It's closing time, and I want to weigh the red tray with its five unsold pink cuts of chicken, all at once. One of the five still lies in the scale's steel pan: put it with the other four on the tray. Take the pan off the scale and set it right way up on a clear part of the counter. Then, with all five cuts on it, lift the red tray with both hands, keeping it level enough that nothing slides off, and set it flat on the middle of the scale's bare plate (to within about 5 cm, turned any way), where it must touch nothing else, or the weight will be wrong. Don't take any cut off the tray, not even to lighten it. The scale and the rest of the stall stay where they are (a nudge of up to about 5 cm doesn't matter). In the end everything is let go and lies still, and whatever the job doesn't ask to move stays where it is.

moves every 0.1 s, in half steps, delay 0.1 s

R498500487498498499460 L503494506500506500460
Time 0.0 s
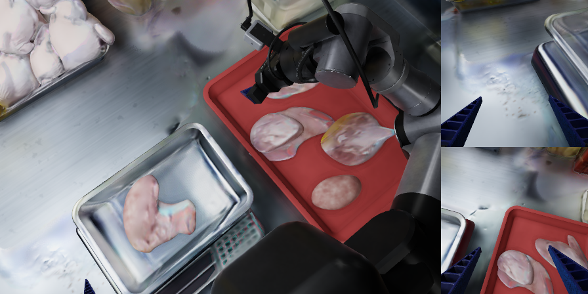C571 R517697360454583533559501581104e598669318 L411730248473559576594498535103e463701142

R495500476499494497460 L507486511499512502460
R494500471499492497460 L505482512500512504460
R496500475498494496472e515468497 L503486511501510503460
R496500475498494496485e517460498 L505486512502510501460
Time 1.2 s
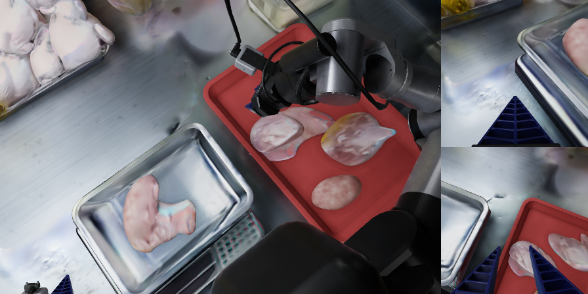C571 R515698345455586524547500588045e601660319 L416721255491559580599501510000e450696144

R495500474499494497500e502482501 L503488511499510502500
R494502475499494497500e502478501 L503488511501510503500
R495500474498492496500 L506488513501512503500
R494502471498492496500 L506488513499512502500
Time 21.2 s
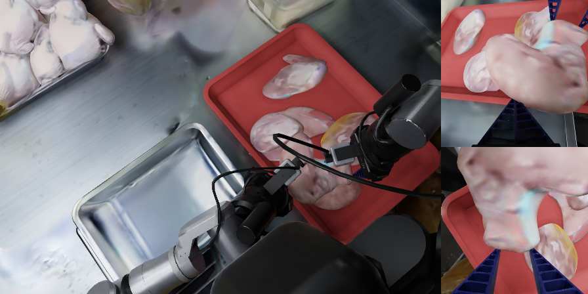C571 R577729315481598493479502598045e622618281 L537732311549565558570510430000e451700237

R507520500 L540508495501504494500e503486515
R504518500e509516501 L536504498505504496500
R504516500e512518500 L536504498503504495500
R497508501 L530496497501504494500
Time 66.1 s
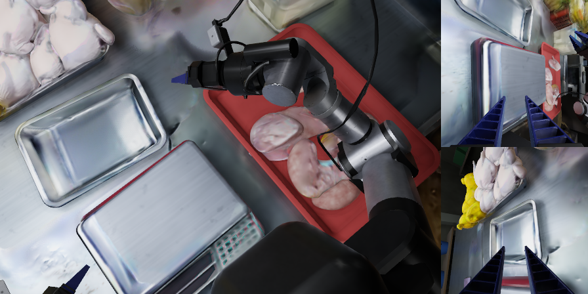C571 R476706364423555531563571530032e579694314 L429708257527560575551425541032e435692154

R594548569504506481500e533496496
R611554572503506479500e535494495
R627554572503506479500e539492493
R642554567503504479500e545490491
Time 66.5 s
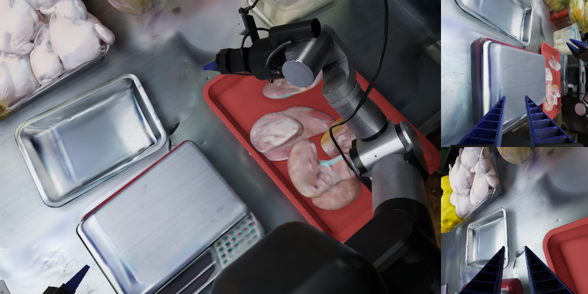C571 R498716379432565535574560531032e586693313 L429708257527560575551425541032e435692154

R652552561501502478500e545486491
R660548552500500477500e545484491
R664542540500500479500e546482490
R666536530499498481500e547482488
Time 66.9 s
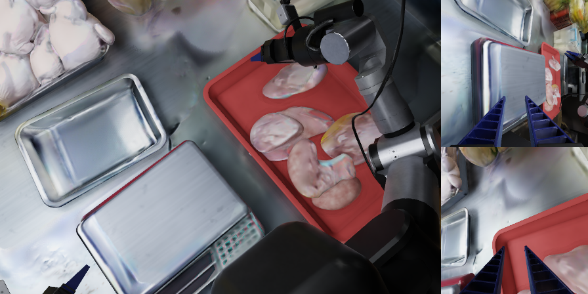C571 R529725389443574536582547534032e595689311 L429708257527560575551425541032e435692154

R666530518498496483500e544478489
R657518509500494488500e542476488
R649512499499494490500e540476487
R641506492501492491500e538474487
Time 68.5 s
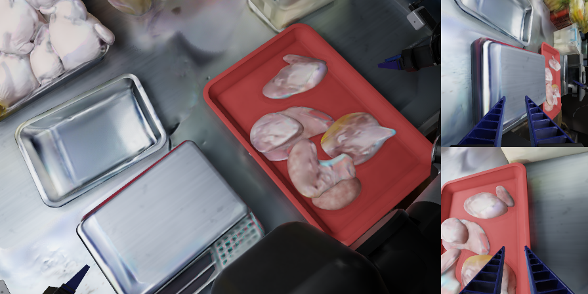C571 R602721383445577532576530558032e616674303 L429708257527560575551425541032e435692154

R504502498
R501504498
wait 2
L502500504e499502502
L506498513501500494500e497506510
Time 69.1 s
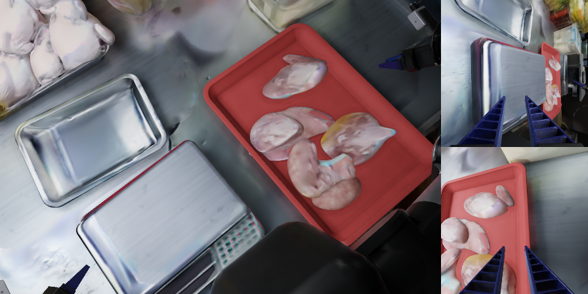C571 R602721382445577532576530558032e616673303 L429708257527560575551425542032e434692154

L515496530504500489500e492512521
L522494545506500485500e491518532
L530492559506502482500e485522545
L539490572506504478500e483524557
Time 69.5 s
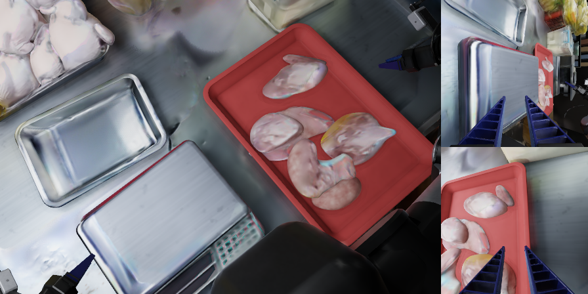C571 R602721382445577532576530558032e616673303 L434707266533555577543419539032e433695161

L551486583505504475500e482524566
L565484591505506473500e481522577
L581480596504512474500e482518587
L594478597501514475500e482512598
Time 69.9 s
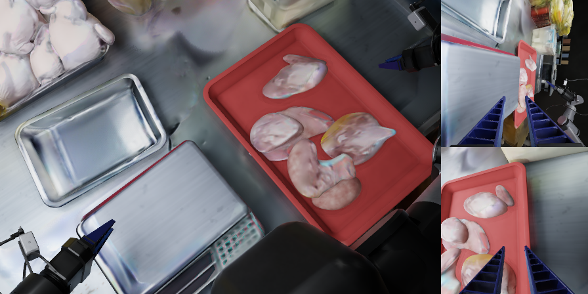C571 R602721382445577532576530558032e616673303 L447704284546544577528411535032e429699176

L608476596498516476500e484504607
L624478593494520478500e487494613
L637480587489522484500e490484619
L646484576487524490500e496472621
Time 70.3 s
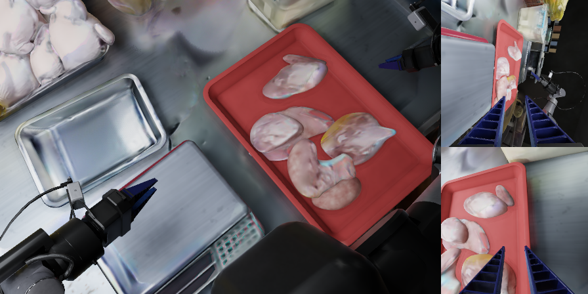C571 R602721382445577532576530558032e616673303 L471700304562539568518409536032e427698198

L652492561487524495500e503464618
L651504547483522502500e510454613
L646516535483522509500e516446611
L637526523484520516500e523438604
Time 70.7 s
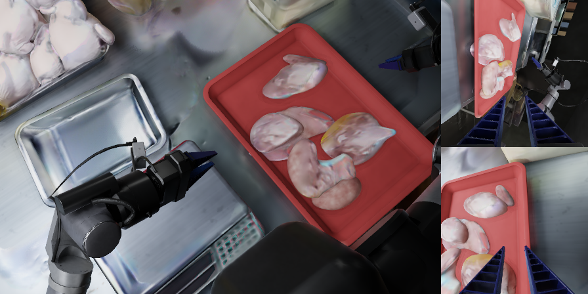C571 R602721382445577532576530558032e616673303 L503699314572545552524413543032e428690221

L622540513483516520500e528434595
L604550508486512524500e533430586
L583560505487508530500e537428575
L562562504491508532500e540428565
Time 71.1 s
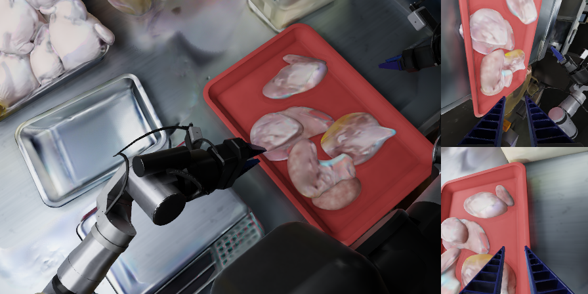C571 R602721382445577532576530558032e616673303 L525709316567562540541424550032e435677239

L541562505495506532500e541432557
L520560509497500533500e539436544
L507554511501500531500e539442537
L496544514503500527500e535448527
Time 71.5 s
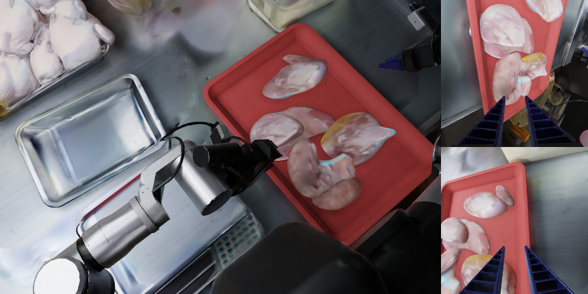C571 R602721382445577532576530558032e616673303 L531721318553576537558436551032e443664250

L487538514502498524500e532456521
L487528514502498520500e526464515
L488520512504498514500e519474511
L490510508502498508500e510486506
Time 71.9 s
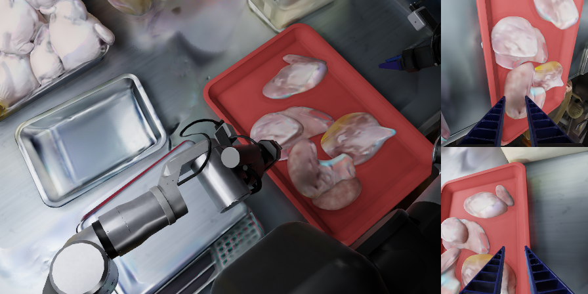C571 R602721382445577532576530558032e616673303 L529727321541582539565443550032e448656253

L496504502e505496503
hold
hold
hold
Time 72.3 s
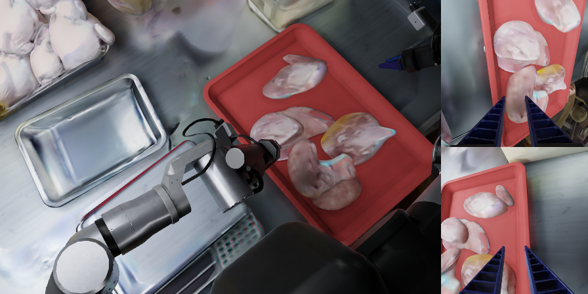C571 R602721382445577532576530558032e616674303 L528727321540583539566444551032e449655254

hold
R502512501499500502507 L501510503500500500526
R503524499499500502507 L503520502499500502526
R503528499499500502505 L504526500499500502514
R504528498 L506526501
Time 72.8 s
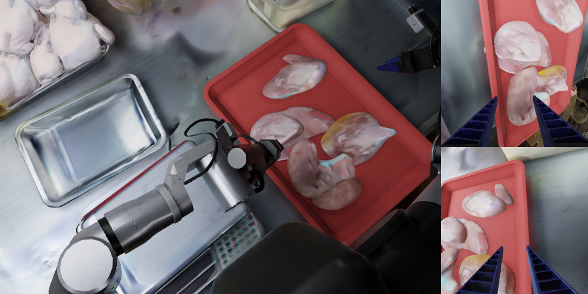C571 R603725382445577531575530558038e616674304 L529730321539583539567445550057e450656255

R503522499 L503522502
R501524498 L503522499
R501526498e503500495 L502524501
R504530498e504500498 L503526499497500501500
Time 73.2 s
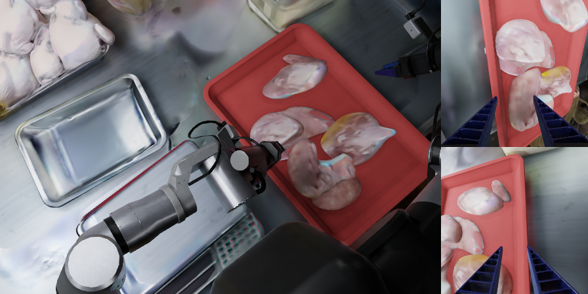C571 R602730382444576532575531558039e615676303 L530734322539583539567445551057e452659255

R509532496498502499500 L503526499
R504528498 L503526499
R501528498501500503500 L503528499
R503526499 L502524501
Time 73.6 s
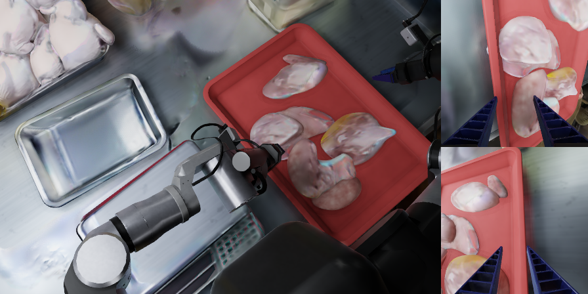C571 R604736382444576532575531558039e615677303 L530739322538584539567446551057e453661256

R501528498 L502524501
R498528496 L500526500
R496526495 L499526497
R498524496e494502506 L499524497e508504502
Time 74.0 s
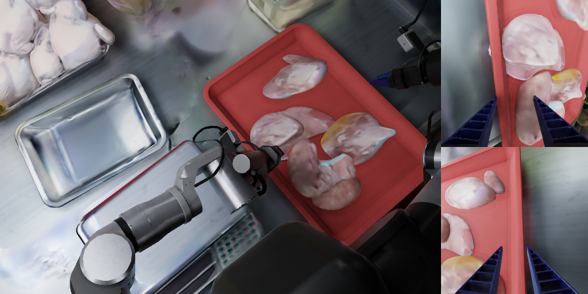C571 R603742381443576532575532558039e614679303 L531744322538584539567446551057e454664256

R499522497e493498508 L501520498e510502503
R500520496e492498509 L500518500499500502500
R499518497499500502500e492498509 L500516500
R498516499e491498511 L500516500
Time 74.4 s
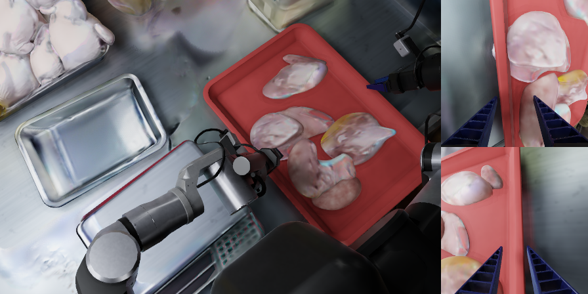C571 R603746380443576532575532558039e613680303 L531747322538584538567446551057e455665256

R498512499 L500514500
R499508502 L501510498
R499508502 L499510497
R498508499 L501510498
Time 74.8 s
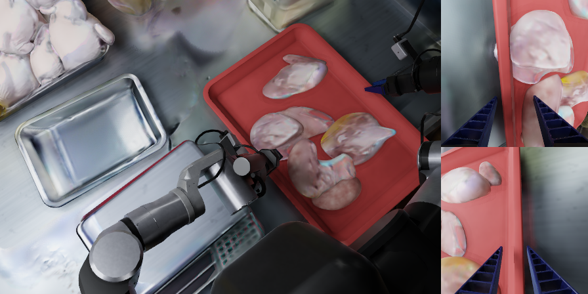C571 R603749380443576532575532558039e612680304 L531749322538584538567446551057e456666256

R497508498 L501510498
R497508498 L501510498
R498508499 L499512497
R499508497 L501510498
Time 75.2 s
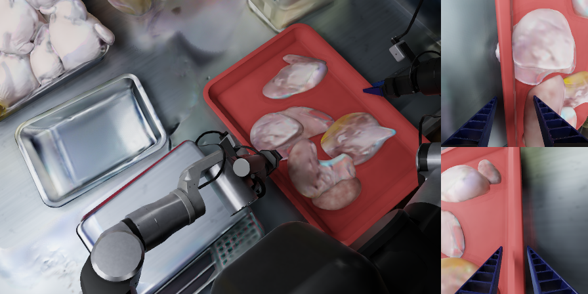C571 R602750380443576532575532558039e612681304 L531751322538584538567446552057e456667256

R498508499 L500510500
R498508499 L500510500
R498508499 L499512497
R498510499 L501510498
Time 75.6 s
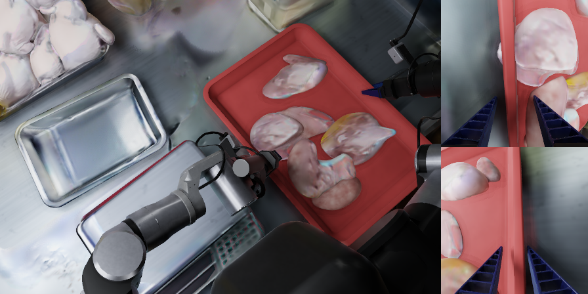C571 R602752379443576532575532558039e612682303 L531753322538584538567446551057e457668256

R498510499 L501510498
R497510498 L501510498
R498504499 L499508497
hold
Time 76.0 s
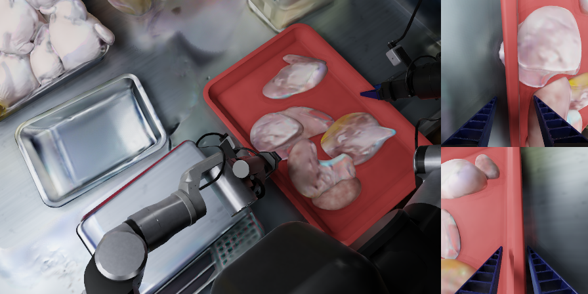C571 R601754379443576532575532558039e612683303 L531754322538584538567447552057e457669256

hold
hold
R503500502500500500461 L501502498500500500460
R509500505500500500461 L500500500500500500460
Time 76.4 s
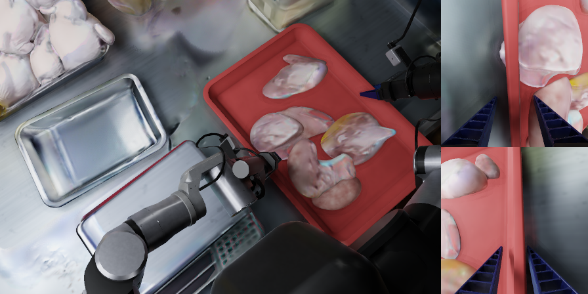C571 R602754379443576532575532558025e611683304 L531754322538584538567447551043e457669256

R506498506500500500475 L501500498500500500460
R504498505500502500478 L501500498500500500476
R504498505500502500478 L500500500500500500483
R504498505501500498478 L500500500500500500483
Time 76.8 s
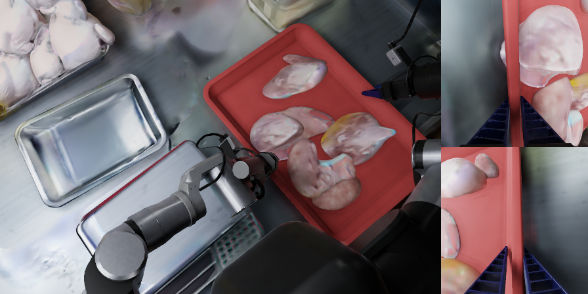C571 R602754379442575531574533558023e610681305 L531754322538584538567446551017e457669256

R504488505 L500490500500500500483
R504480505 L500482500
R503468506 L502472501
R500458512 L499462506
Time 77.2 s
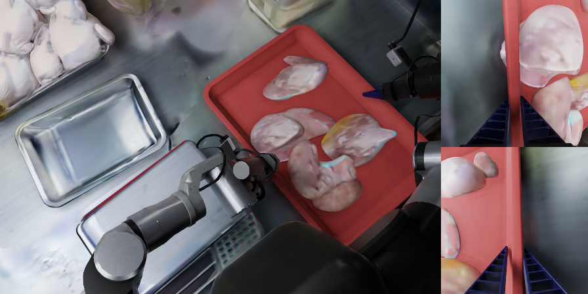C571 R603753378443577529575534557023e612682304 L531753321538585537567447552017e456668256

R500464516 L498468511
R501464514 L499470509
R502458513 L500464507
R500458516 L498466511
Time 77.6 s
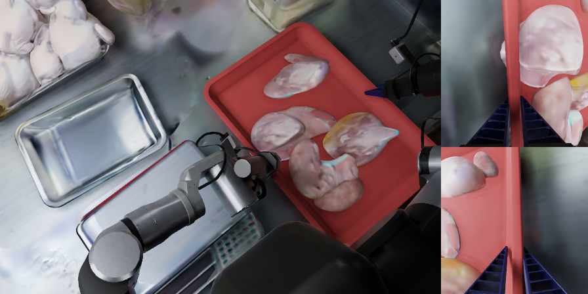C571 R602749377443577529575534557023e613682302 L531748321538585537567447552017e456665256

R500470516 L498478511
R502480513 L499486509
R501482514 L499488509
R501482514 L499488509
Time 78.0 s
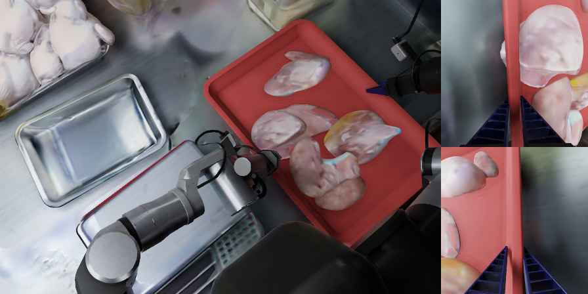C571 R602747378443577529575533557023e614681301 L531747321538585537567447552017e455664256

R501482514 L499488509
R500486512 L499490509
R500486512 L498490508
R500486512 L498490508
R500486512 L498490508
R500486512 L498490508
R500486512 L498490508
R500486512 L498490508
R500486512 L499490506
R500486512 L498490508
R500486512 L498490508
R497478505 L496482500
R493470496 L492474493
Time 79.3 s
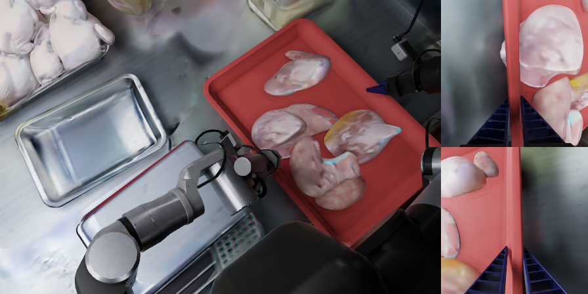C571 R602746378443577530575533557023e615682300 L531746321538584538567447552017e454663256

R492468493 L490470489
R491468492 L489470487
R491468492505500503490 L489470487
R493474496505500503490 L492474490
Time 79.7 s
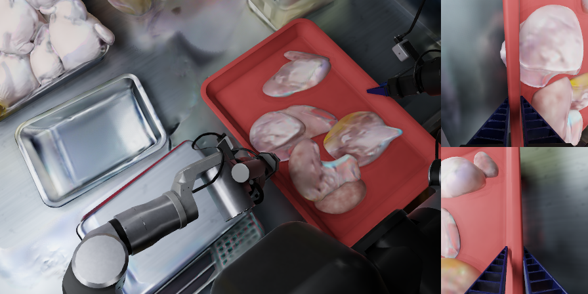C571 R600741374443576530574533558023e618683295 L529742317538584538567447552017e451660255

R493474496 L492474490
R489470498 L489472491503498502490
R488468497 L487470490
R487468495 L487470490
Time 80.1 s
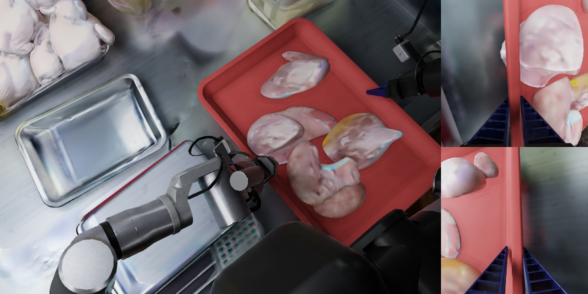C571 R598738371442576530574534558023e621684291 L527738314537584539567447552017e447657253

R487468495 L485470489
R486468496506498501490 L485470489
R486470496506498501490 L487470490
R490472497 L490472489
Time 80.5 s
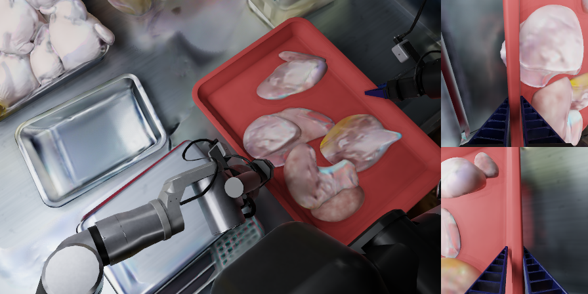C571 R595733369442575530574534559023e622685288 L524734311537585539567447552017e444653251

R486472501 L488474493502498501490
R481472505 L484474495
R478472506504498500490e508486498 L481472496503498499490
R479472504e508484498 L482472494503498499490
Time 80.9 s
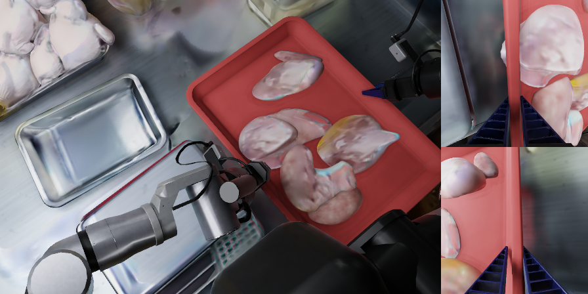C571 R591729367441575530573534559023e623685286 L521730309536585539566447553018e440651249

R481474505 L484472495
R481476505503498499490 L483472497502498501490
R478474506 L483470497
R481476505 L484474495503498499490
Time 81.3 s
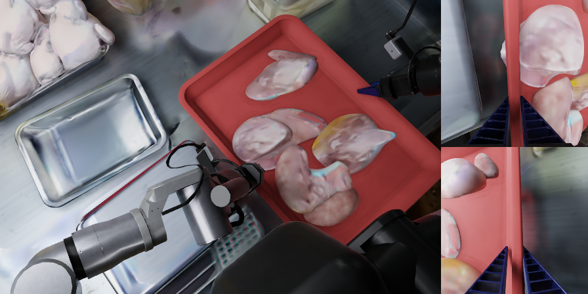C571 R587726367441575529572533560023e624683286 L517726307536585539566447554018e437648246

R479478508504498500490 L481478501
R477480512 L479478504502498501490
R473482514 L475480506
R473482514 L474480508
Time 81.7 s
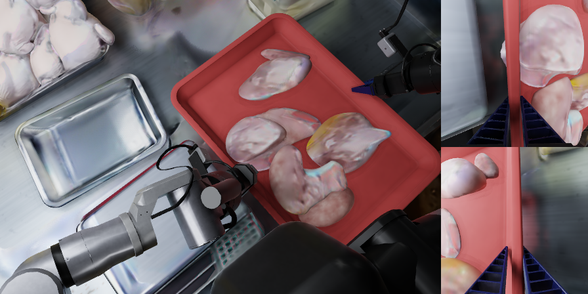C571 R582723367441575528572533561023e624683287 L513724306535585540565448555018e434646243

R473480514504498500490 L475480506503498499490
R473480514 L477480507
R473482514 L475480506
R478484515 L480482507503498499490
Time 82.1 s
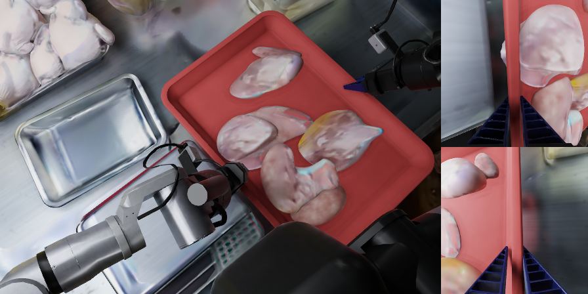C571 R576721367440575528571533562023e623683289 L508722306535585540565447555018e431645240

R477486516 L478486510
R474490517 L474488513
R472490521 L472488516
R472490521503500502490 L473488514
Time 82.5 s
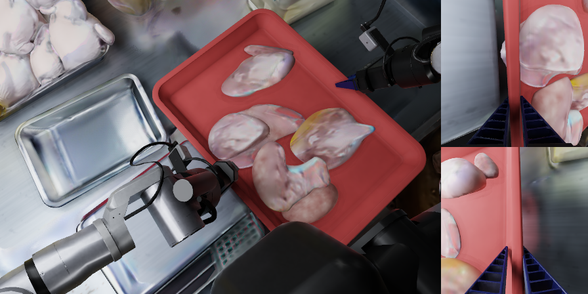C571 R571721369440575528571533562023e622683291 L503721307535585540565447555018e429645238

R472490521 L473488514
R473490519 L473488514
R474490520 L473488514
R475488518 L476488514
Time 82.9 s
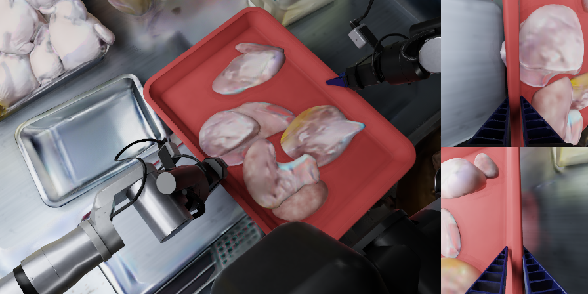C571 R565721370440575527570534562023e620683293 L497721309535585540564447555018e427646236

R475488515 L475490511
R472490512 L473490507
R469490510 L469490505
R469490510 L469490505502498501490
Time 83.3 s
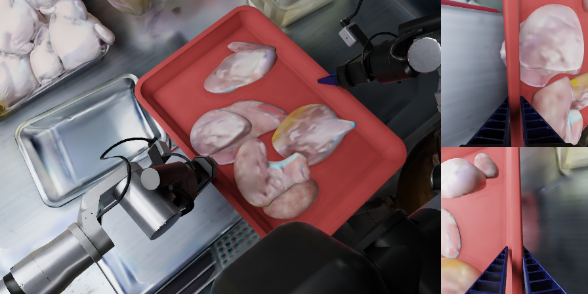C571 R560721371440575527571534562023e619683295 L492721309535585540564447555018e425647233

R471490511504500500490 L471490506
R471490511 L471488506
R469490510 L469488505
R473490510 L474488505
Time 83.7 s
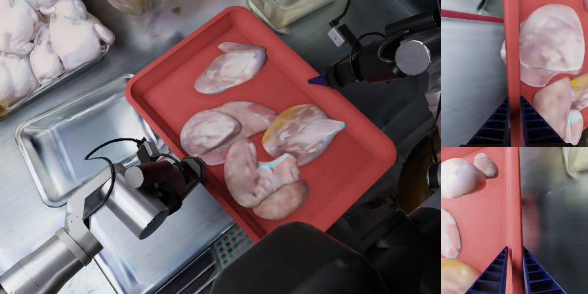C571 R554721371440575527570534562023e617683297 L486721309534585540564448556018e423647230

R475490504 L474490501
R475490499 L474488496
R473490498 L474488494
R473492495 L474490494
